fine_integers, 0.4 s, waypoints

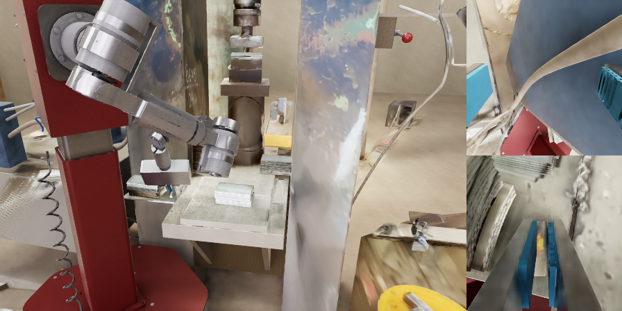R 255 35 0, 31 49 -82, 85 -53 1, 8. L 255 454 475, 55 -4 -83, 47 -81 35, 74. Camera -160 -951 550, 52 77 -37, 83 -56 0
25519,3503,10,-24049,-13291,-7668,772,25482,45410,47498,26921,8426,7938,7400

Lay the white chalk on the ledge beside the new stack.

25583,3497,-489,-24097,-13203,-7650,301,25482,45410,47498,26921,8426,7938,7400
